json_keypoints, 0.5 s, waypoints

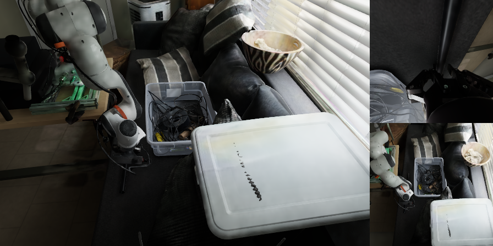R 182 -302 -296, -19 42 -89, -97 5 23, 42. Camera 366 -1152 624, 11 75 -66, 99 -15 0
{"arm": {"points": [204.3, -352.3, -189.2, 211.7, -303.5, -302.9, 151.6, -300.2, -288.5]}}

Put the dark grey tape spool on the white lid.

{"arm": {"points": [230.0, -405.8, -40.7, 236.8, -363.2, -156.8, 179.7, -348.1, -138.2]}}
